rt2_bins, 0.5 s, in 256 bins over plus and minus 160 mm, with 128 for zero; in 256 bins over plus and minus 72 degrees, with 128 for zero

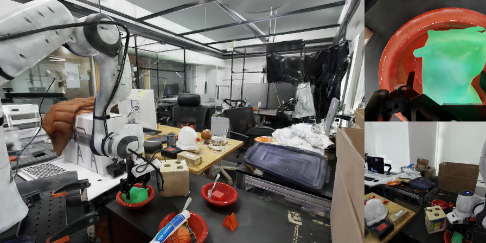R 417 170 48, 0 -1 -100, -97 -23 0, 85. Camera 173 -567 551, 56 81 -20, 82 -57 -1

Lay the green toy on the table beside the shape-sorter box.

0 127 128 130 128 129 129 211
